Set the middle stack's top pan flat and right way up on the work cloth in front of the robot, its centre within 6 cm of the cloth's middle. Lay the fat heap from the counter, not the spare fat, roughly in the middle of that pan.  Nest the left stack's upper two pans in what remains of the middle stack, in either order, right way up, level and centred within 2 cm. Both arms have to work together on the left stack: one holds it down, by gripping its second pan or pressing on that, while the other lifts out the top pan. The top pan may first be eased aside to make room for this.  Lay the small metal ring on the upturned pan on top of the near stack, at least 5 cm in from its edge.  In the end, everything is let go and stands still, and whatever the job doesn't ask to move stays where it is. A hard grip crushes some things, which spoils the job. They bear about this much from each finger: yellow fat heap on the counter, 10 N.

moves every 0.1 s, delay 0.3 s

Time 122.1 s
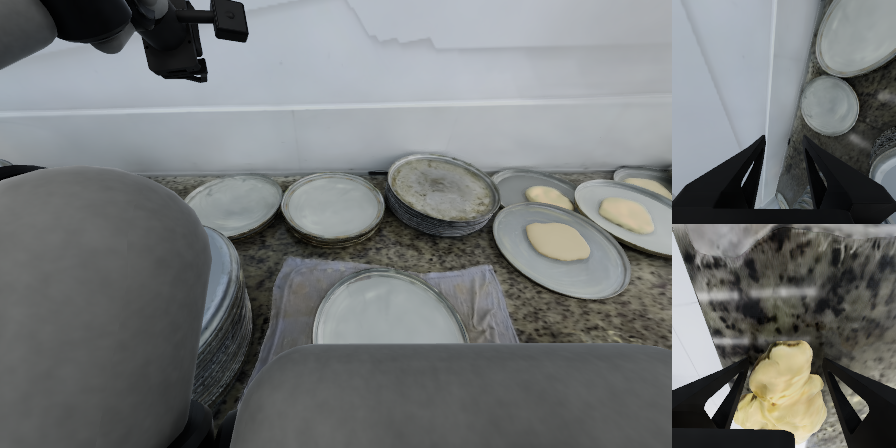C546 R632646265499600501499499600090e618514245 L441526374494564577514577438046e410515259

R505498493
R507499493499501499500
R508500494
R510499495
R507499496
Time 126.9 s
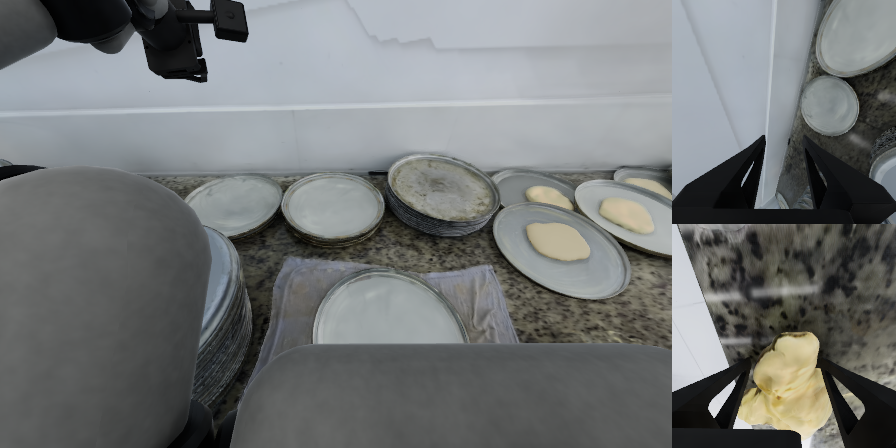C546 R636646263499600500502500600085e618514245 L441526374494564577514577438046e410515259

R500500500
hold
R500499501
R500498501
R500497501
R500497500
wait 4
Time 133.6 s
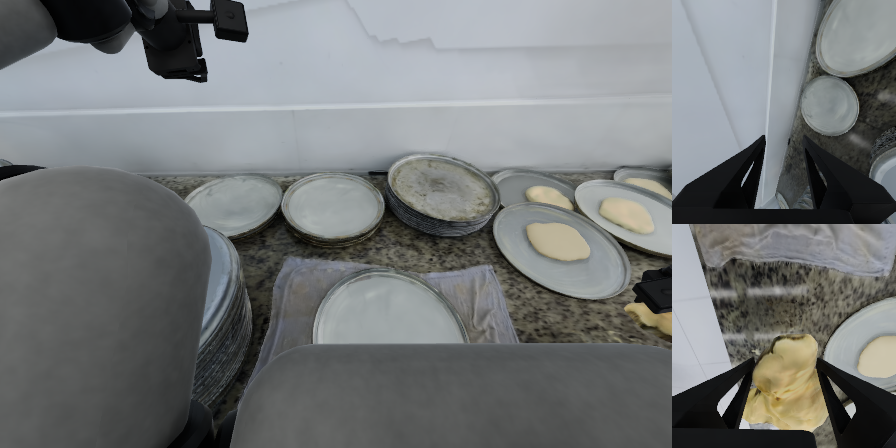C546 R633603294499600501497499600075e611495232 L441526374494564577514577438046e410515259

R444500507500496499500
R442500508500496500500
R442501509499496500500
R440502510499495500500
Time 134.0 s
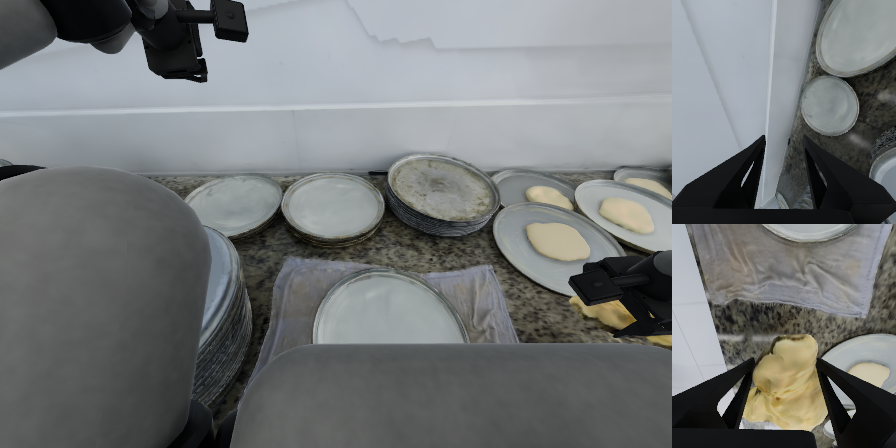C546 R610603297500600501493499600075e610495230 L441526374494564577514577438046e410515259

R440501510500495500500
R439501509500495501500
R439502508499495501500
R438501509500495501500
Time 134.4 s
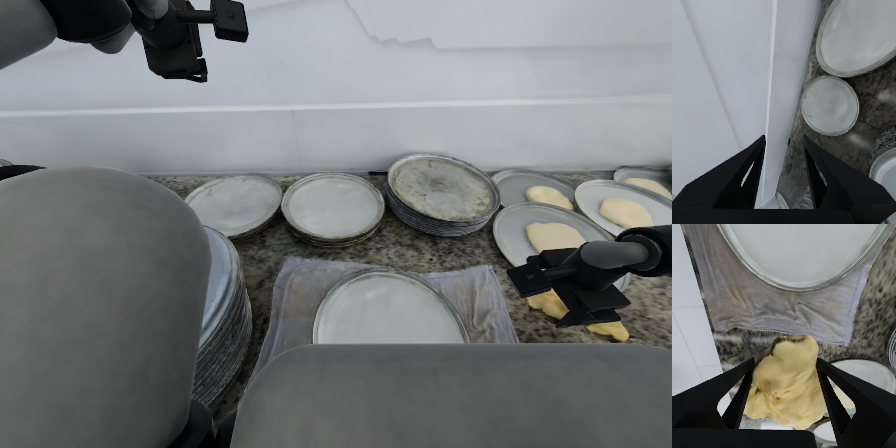C546 R588603302501600501490499599075e613499235 L441526374494564577514577438046e410515259

R443502511501494501500
R449505510501495501500
R462514503500497500500
R470519500500497500500e491516536
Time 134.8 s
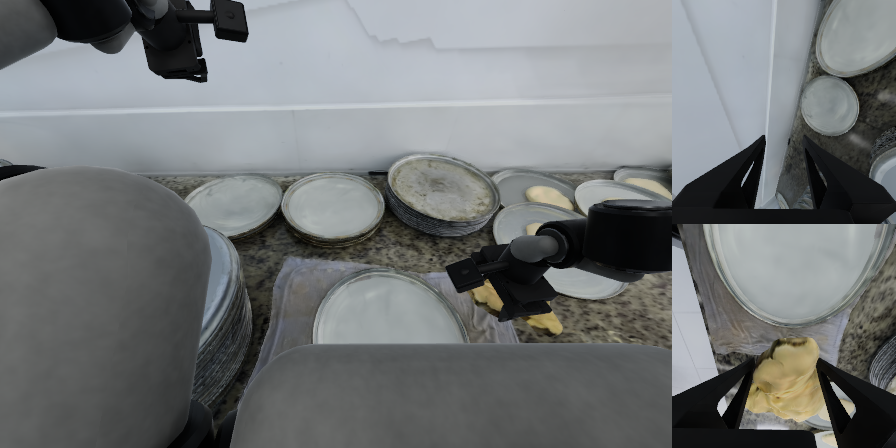C546 R568604305500600499487501599075e616508247 L441526374494564577514577438046e410515259

R476520495e489512530
R480514500
R477508503503499500500
R474509496
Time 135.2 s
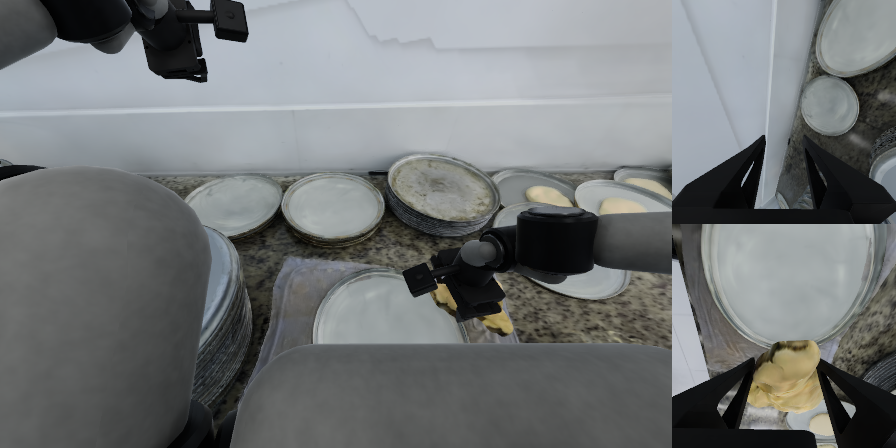C546 R553611304500600497483503599075e614518264 L441526374494564577514577438046e410515259

R472509494e486514527
R471508494e483514528
R471509495
R470511495
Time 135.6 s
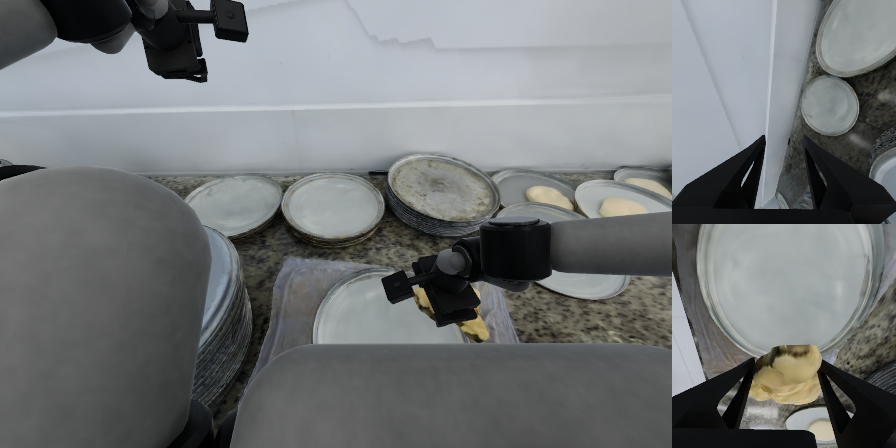C546 R544614305499600500484500599075e610524274 L441526374494564577514577438046e410515259

R469518492
R468520493
R469525494e475532520
R470528494e474531517
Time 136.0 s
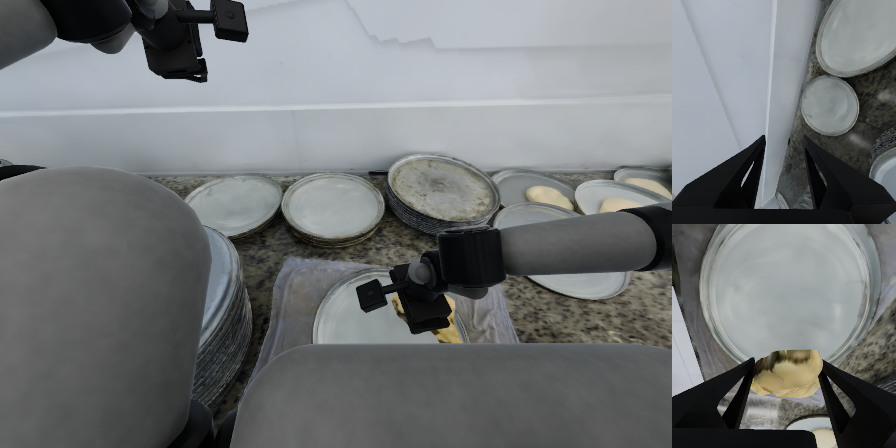C546 R535617303500600500483500599075e603532283 L441526374494564577514577438046e410515259

R475532494
R478534494
R484534494
R488532494
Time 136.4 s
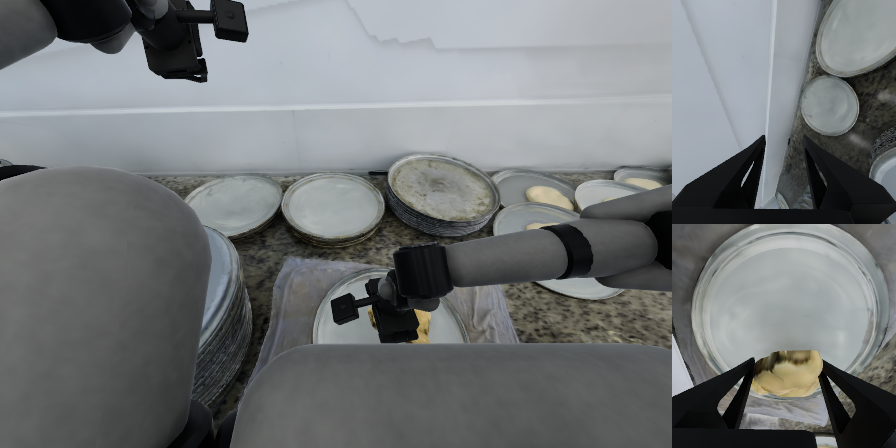C546 R524627302500600500484500599075e594544290 L441526374494564577514577438046e410515259

R492526495
R493520496
R495512497e494503502
R497507497e496499502
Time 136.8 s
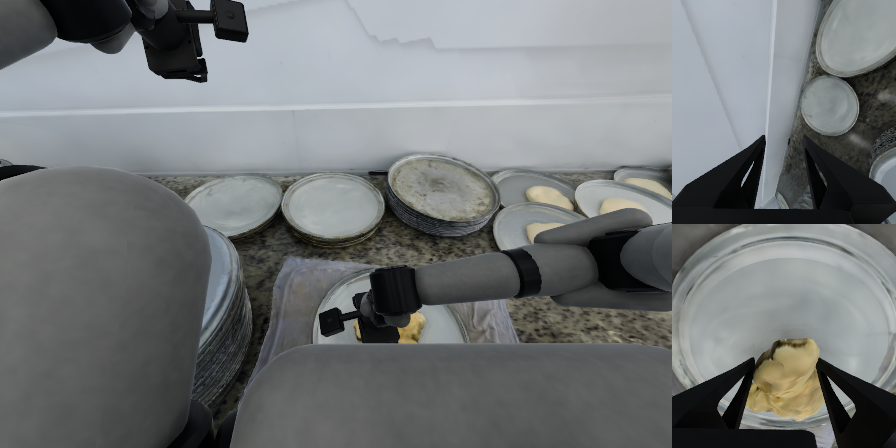C546 R518641301500600500484500599075e588555292 L441526374494564577514577438046e410515259

R498503497500498501516
R498501499500499501516
R500501499500499500510
R500501498
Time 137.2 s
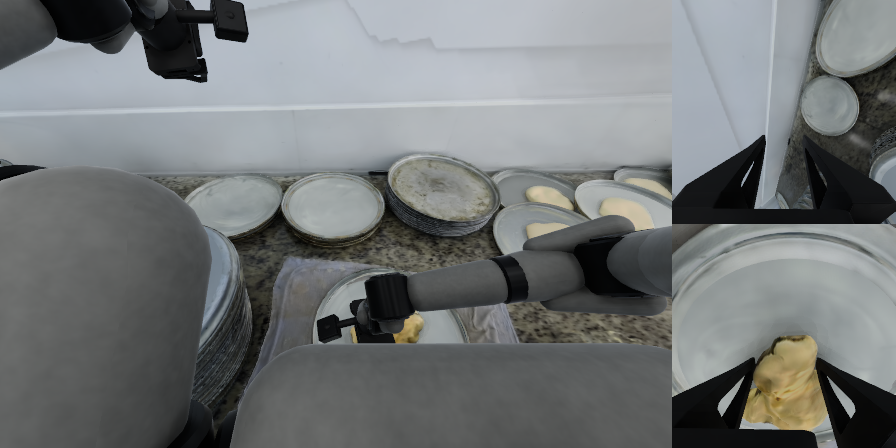C546 R517644300499600500484500599077e587557292 L441526374494564577514577438046e410515259

R500501498
R500501497
hold
hold
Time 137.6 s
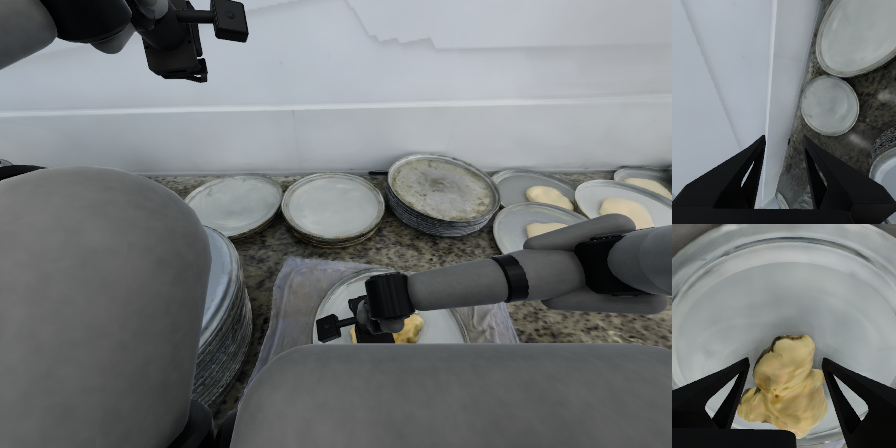C546 R517644301499600500483500599089e587557292 L441526374494564577514577438046e410515259

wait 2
R500496500
R500492500
R499482501
R498474501501500500500
R492470508504498502494
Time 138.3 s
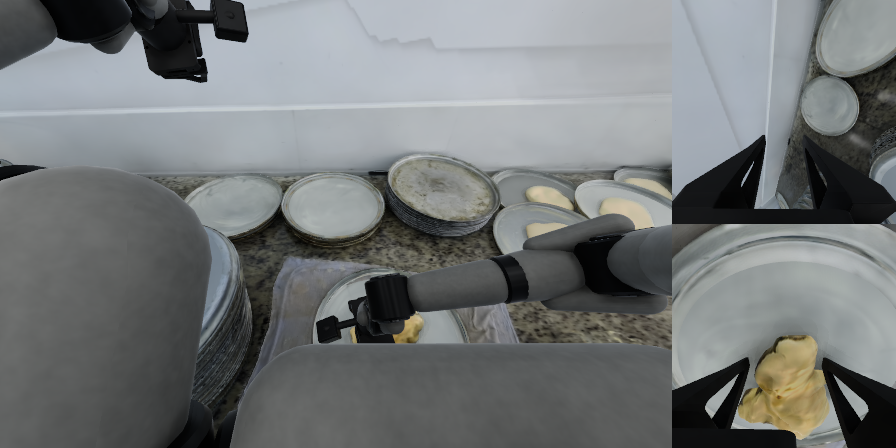C546 R517644300499600500483500598089e586556292 L441526374494564577514577438046e410515259

R488470515507496504494
R480473526513493506484
R472477533516491508488
R467480538519489510480e490482510
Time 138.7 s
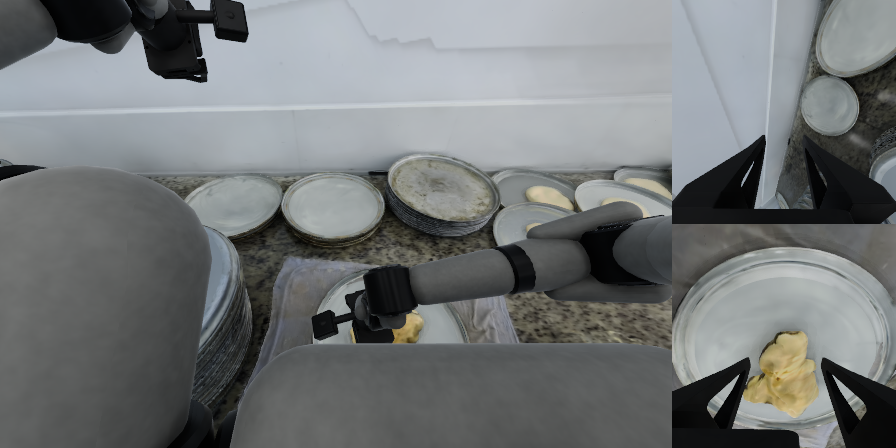C546 R515635301497600503480496598085e586552294 L441526374494564577514577438046e410515259

R464482537520488510487e488484510
R467484539520489509480
R465483539520488510487
R465482538520488510479
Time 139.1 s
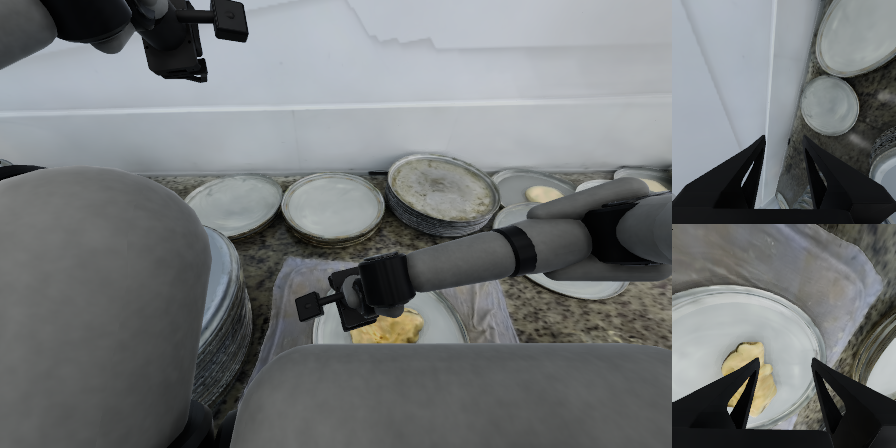C546 R502626316482595527468469589055e583546297 L441526374494564577514577438046e410515259

R466482538520488509487
R465482537520488509480
R464482537520488510487
R468484532518490509487
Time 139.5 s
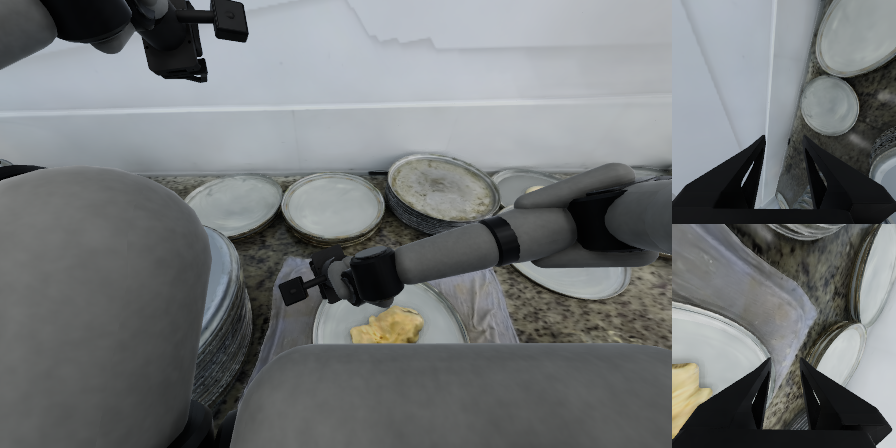C546 R489620329465582545462444573031e580544299 L441526374494564577514577438046e410515259

R472486528516491508494
R479489519510494506491
R487492513506496504500
R492494506503498502500
